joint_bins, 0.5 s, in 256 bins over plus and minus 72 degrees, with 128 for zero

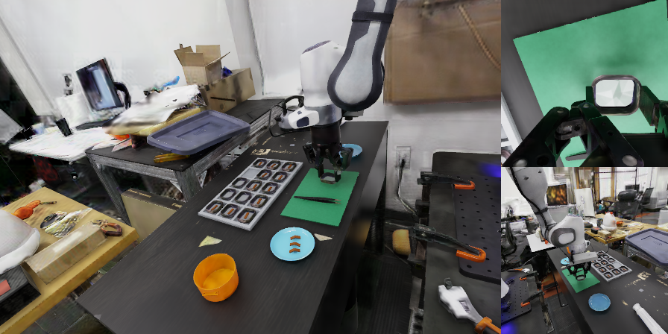R joints -36 21 19 -145 -25 164 -72, 432 -92 33, -1 0 -100, -97 24 1, 48. Camera 225 530 450, 54 -70 -47, -84 -50 -22

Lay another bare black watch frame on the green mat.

131 129 125 129 127 129 130 24
